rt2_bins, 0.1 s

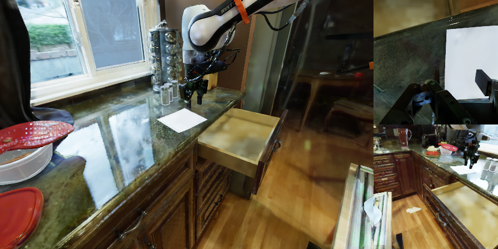R 660 84 53, -2 -1 -100, 8 100 -1, 59. Camera 205 604 338, 61 -63 -48, -72 -69 0

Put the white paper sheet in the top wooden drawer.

0 128 128 124 128 128 128 85
